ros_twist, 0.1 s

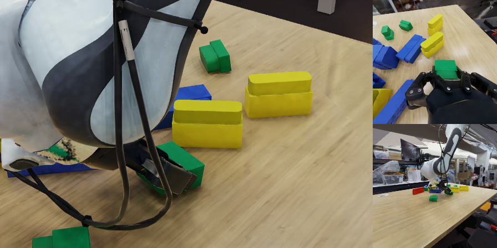R 479 51 26, -12 -71 -69, -98 21 -5, 64. Camera 111 500 464, 51 -67 -54, -80 -61 0

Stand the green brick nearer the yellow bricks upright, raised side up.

twist: {linear: {x: -0.001, y: 0.011, z: 0.040}, angular: {x: 0.65, y: -0.31, z: -0.16}}
gripper: {position: 0.023}
